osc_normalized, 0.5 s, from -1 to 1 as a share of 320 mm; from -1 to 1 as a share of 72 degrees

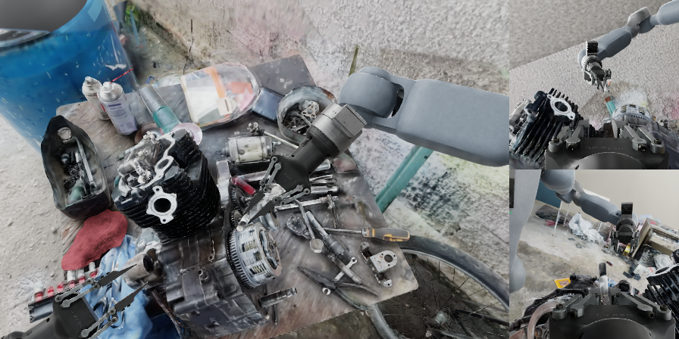R 357 40 314, -45 81 -38, 75 57 33, 12. L 294 237 308, 44 -90 -5, -84 -39 -37, 33. Camera 124 76 901, 48 -10 -87, -20 -98 0

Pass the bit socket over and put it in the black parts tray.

[-0.077, 0.182, 0.012, 0.084, 0.057, -0.021, 1.00, 0.018, -0.223, 0.059, -0.037, -0.135, -0.153, 0.47]
